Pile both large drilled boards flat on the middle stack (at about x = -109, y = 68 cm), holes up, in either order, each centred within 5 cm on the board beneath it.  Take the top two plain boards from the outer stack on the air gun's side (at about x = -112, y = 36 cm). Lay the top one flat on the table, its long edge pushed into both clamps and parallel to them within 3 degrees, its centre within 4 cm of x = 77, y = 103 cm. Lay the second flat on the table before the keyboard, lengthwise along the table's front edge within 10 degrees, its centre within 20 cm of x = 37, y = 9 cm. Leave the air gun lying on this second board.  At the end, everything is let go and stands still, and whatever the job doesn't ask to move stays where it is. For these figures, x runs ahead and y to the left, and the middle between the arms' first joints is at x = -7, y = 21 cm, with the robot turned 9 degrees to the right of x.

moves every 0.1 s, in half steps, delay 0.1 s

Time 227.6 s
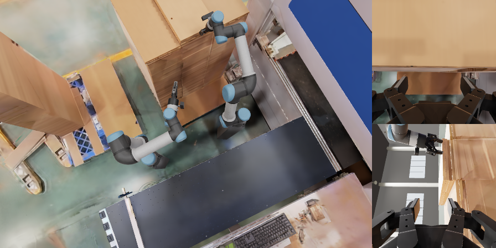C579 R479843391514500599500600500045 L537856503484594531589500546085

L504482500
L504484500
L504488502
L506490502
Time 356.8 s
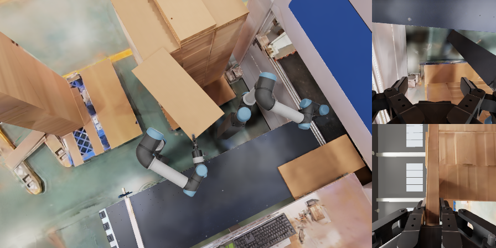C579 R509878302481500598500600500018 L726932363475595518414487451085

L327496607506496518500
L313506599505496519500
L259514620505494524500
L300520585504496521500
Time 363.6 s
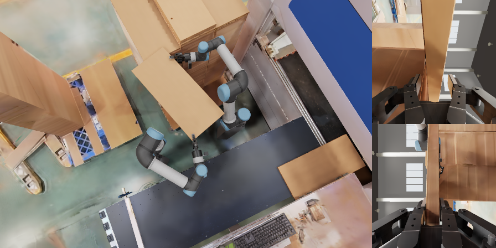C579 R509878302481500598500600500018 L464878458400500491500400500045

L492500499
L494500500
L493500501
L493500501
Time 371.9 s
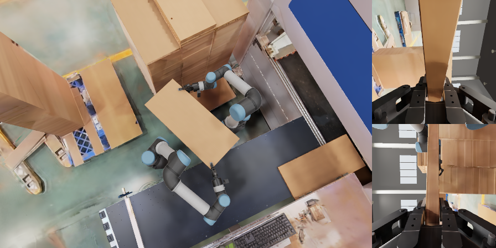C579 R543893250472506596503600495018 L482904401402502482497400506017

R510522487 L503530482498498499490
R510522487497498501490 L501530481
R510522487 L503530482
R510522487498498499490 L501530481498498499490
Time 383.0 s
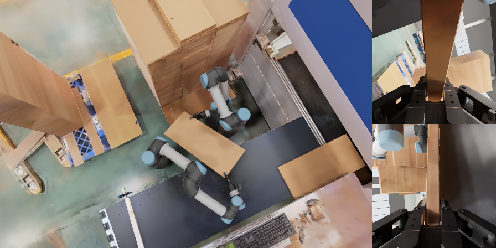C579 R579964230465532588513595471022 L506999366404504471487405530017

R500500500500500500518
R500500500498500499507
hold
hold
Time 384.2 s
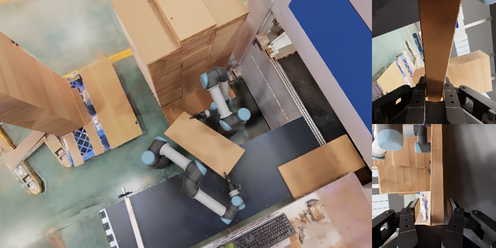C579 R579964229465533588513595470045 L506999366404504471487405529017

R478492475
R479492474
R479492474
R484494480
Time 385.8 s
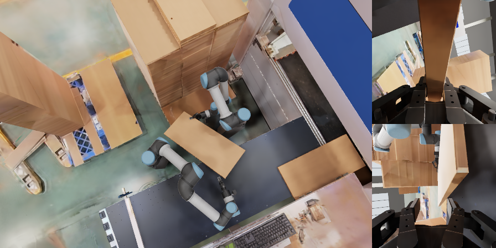C579 R565953219465533588513594470045 L506999365404504472487405529017

R483470499 L499492491502498501490
R487476499 L499494493
R478454506 L498468469506496502490
R468428510 L497442445508494506490
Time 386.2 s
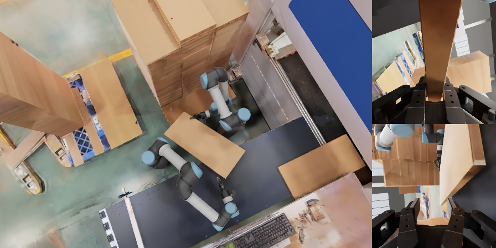C579 R563948219465533588513594470045 L506999364404504471488405528017

R459404520 L496418416511490509490
R461404521 L497416410513488510490
R464404524 L496418401513484510490
R464406524 L495422398514484508490
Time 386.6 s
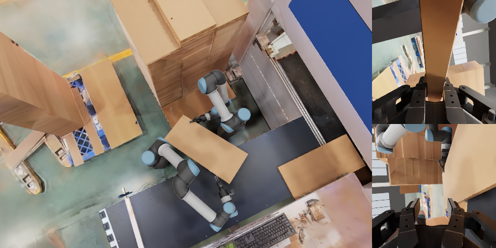C579 R557934222465533588513594470045 L506999353405502467491403522017

R474430520 L496446422510486506490
R482456512 L496466448507490505490
R491476507 L498482469503494503490
R491476507 L497480466503494503490
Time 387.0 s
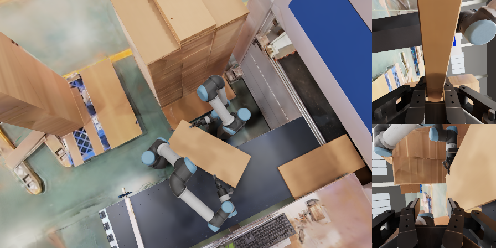C579 R552921226465533588513594470045 L505993338409500460493401515017

R491474507 L499482467504494502490
R491474507 L498482469504494502490
R491474507 L498482469504494502490
R491478505 L498484473503494503490
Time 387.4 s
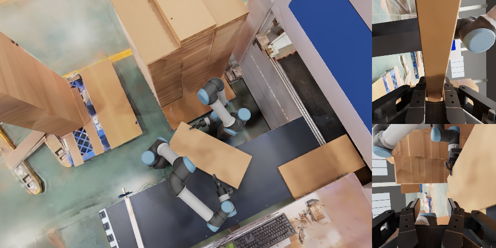C579 R550916227465533588513594470045 L505990333410500457494401512017

R491478507 L497486471503492503490
R491478507 L497486471503492503490
R490474509 L495484465503492503490
R491474507 L497484466503492503490
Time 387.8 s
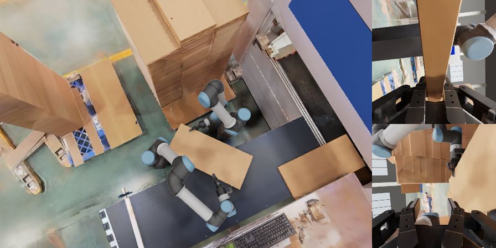C579 R549913228465533588513594470045 L504988329411499454495401511017

R491474507 L495486465504492502490
R492474508 L496486468504492502490
R492474510 L494486467504492502490
R492478508 L496488472503494503490
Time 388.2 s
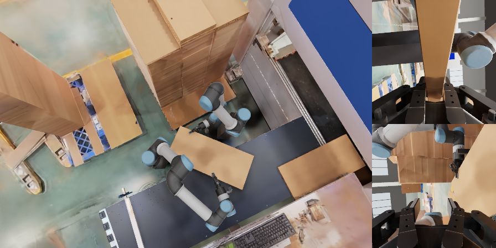C579 R547908230465533588513594470045 L504986322414499449496400508017

R496488505 L495488472503494503490
R499494502 L495490472503492503490
L492488466504490502490
L492490466504490502490
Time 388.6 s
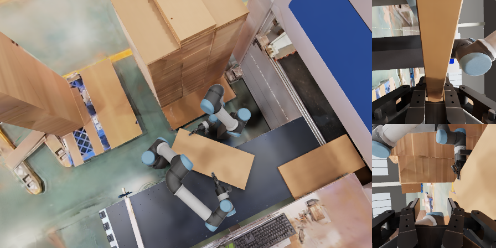C579 R546906231465533588513594470045 L503984318416499446497400507017

L493488465503492503490
L493490465503492503490
L493488465503490503490
L495490472502492501490
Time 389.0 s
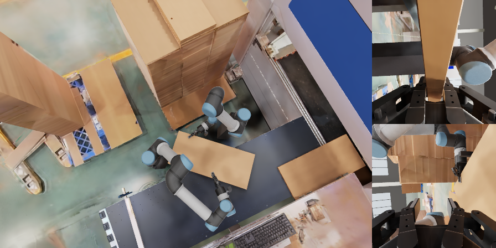C579 R546905231465533588513594470045 L502983312418499442498400505017

L495490472502492501490
L493492469502492501490
L491492466503490503490
L491492466501490503490
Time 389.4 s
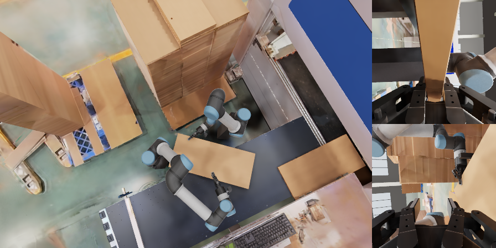C579 R546905231465533588513594470045 L501981306422499438498400504018

L491492466501490503490
L491492466502490501490
L490492468504490502490
L490492472504492502490
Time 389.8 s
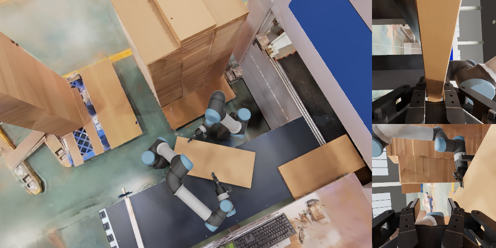C579 R546905231465533588513594470045 L500980300426499433499400502017

L490492472501492503490
L488494471501492503490
L487494469501492503490
L486496466502492501490
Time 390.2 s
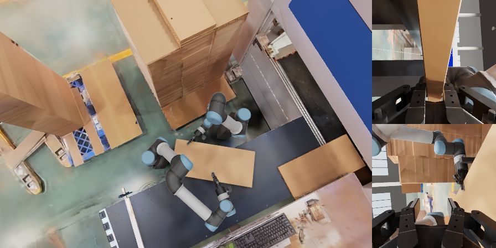C579 R546905231465533588513594470045 L498980296429499430499400501017

L488496467500492500490
L485496468502492501490
L487494469502492501490
L487496473502494501490
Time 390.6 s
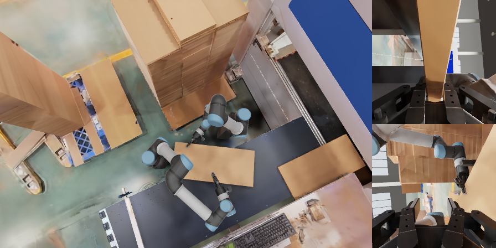C579 R546905231465533588513594470045 L496979290433500426500400500017

L487496473500494500490
L486496470499494502490
L485496468500494500490
L485498468500494500490
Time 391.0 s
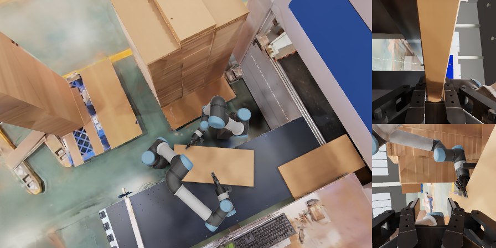C579 R546905231465533588513594470045 L495979284436500423500400500017

L483496469500494500490
L483496469499494502490
L483496469499494502490
L486496472
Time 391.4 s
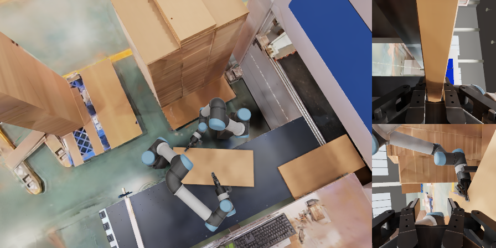C579 R546905231465533588513594470045 L492979279439500421500400500018

L486494472500494500490
L484494472
L480496470500494500490
L480496470499494502490
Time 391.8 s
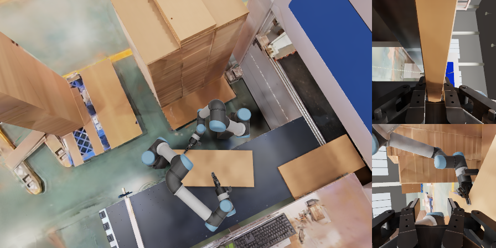C579 R546905231465533588513594470045 L491979274442501419499400500018

L480496470499492502490
L481494468499494502490
L481494468499494502490
L483494473
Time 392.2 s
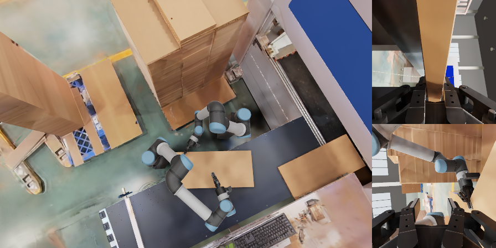C579 R546905231465533588513594470045 L488979269445500416499400500018

L481496473499494502490
L481494473
L478494469500494500490
L480494470500494500490
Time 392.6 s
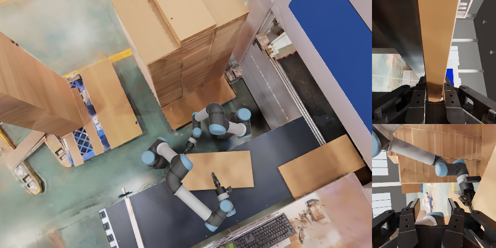C579 R546905231465533588513594470045 L486979264448500415500400500018

L478494469499494502490
L479494467499494502490
L479494467499494502490
L480494474
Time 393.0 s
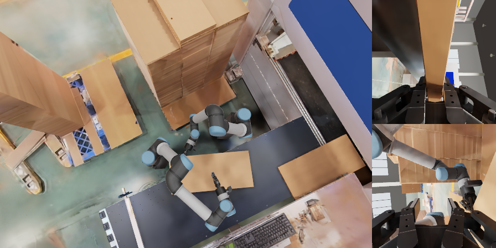C579 R546905231465533588513594470045 L483979259451500413499400500018

L480494474499496502490
L479494472499494502490
L478494469499494502490
L478494469499494502490
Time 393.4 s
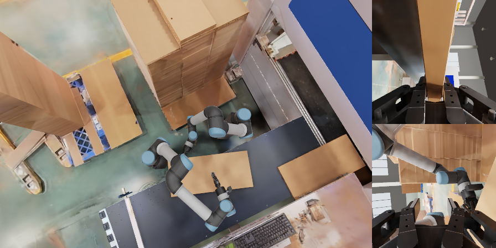C579 R546905231465533588513594470045 L481979254454500411499400500018

L478494469500494500490
L478494469
L480494470499494502490
L483494473
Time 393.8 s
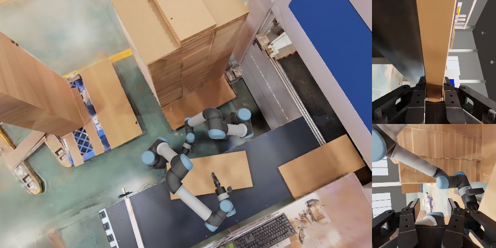C579 R546905231465533588513594470045 L478979249457500410499400500018

L482494475499496502490
L483494478500496500490
L483494478
L484494480
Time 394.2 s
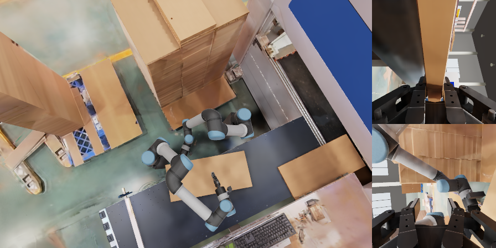C579 R546905231465533588513594470045 L476979245460500408499400500018

L486494481499498502490
L485494483
L487494484499496502490
L489494485
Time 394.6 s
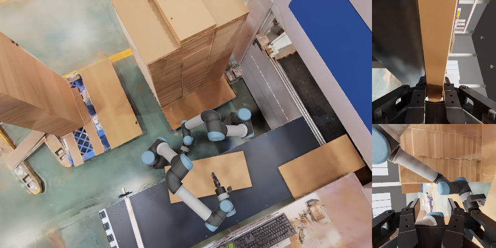C579 R546905231465533588513594470045 L474979242461500408499400500018

L488494486
L490494487
L489494489499498502490
L489494489
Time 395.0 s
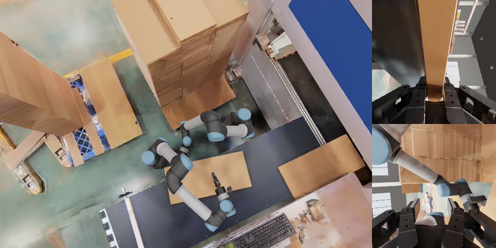C579 R546905231465533588513594470045 L473979240463500407499400500018

L489494491
L490494492
L490494492500498500490
L490494492
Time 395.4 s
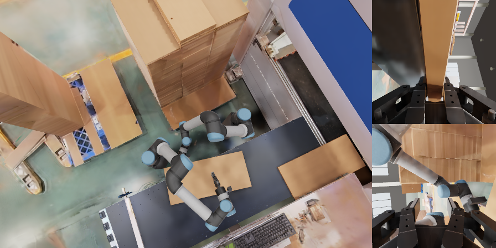C579 R546905231465533588513594470045 L472979239464500407500400500018

L492496492
L492494492
L492494492
L492494492
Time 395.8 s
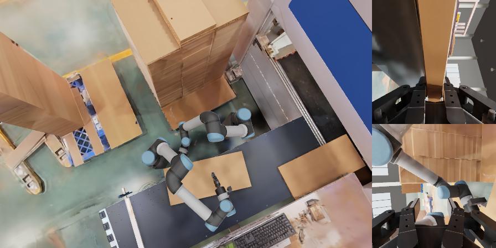C579 R546905231465533588513594470045 L472979238465500406499400500018

L492494492
L490494492
L490494492499498502490
L490494492
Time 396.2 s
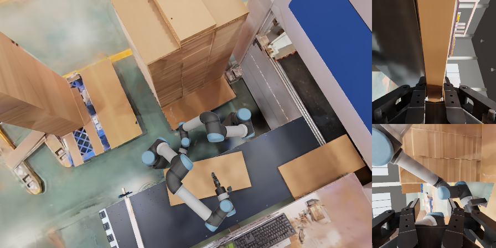C579 R546905231465533588513594470045 L472979237465500406499400500018

L492494492
L493494495
L493494497
L494494498
L494496498
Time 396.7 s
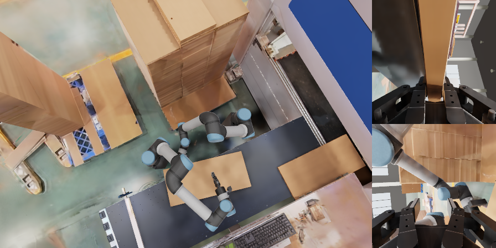C579 R546905231465533588513594470045 L471979236466500406499400500018

L496496498
L496496500
L497496501
L497496501
R497496507501498498500 L497496501
R488484530501490492500
R471466564502482484500
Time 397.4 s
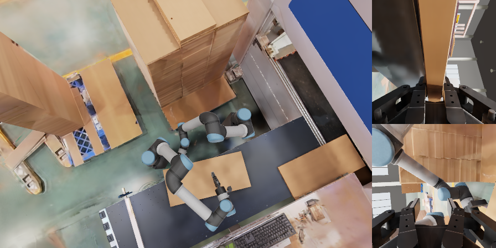C579 R546905232465533588514594470045 L471979236466500406500400500018

R451448601504472476500
R428436630505464467500
R404430653507454462500
R375430669510446456500
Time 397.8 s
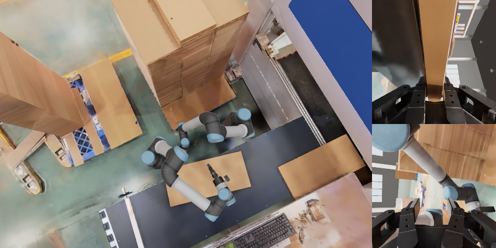C579 R536895250455537581535591477045 L471978236466500406500400500018

R348436677513440453500
R321446674518434451500
R297462664520430452500
R276480647525426452500
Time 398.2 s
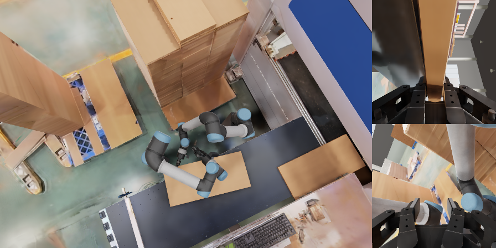C579 R508884282439547564564577505045 L470978236466500406500400500018

R264500624526424454500
R257522600529422458500
R262542572529422462500
R270560547530424465500
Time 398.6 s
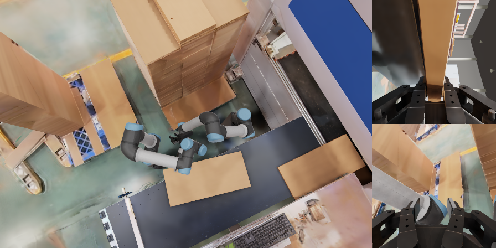C579 R465884304428557540569552549045 L470978236465500406500400500018

R291572523530428469500
R311580505529434473500
R339582491525438478500
R368578484520446483500
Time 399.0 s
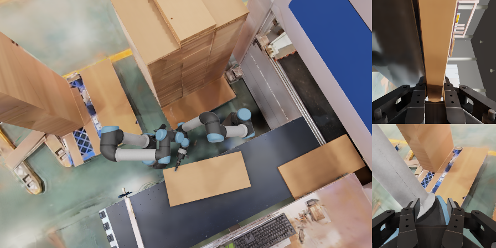C579 R427897309428566519547528584045 L470978236465500406500400500018

R398568479516456487500
R427554482514468493500
R458534487509480495500
R483516495503490499500
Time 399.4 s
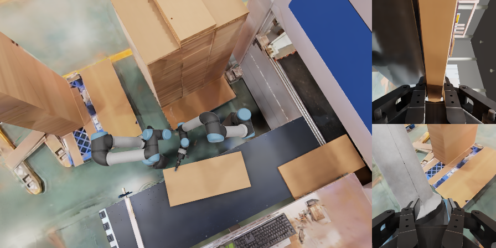C579 R409909305430571507525515596045 L470978236465500406500400500018

R496504498
hold
hold
hold
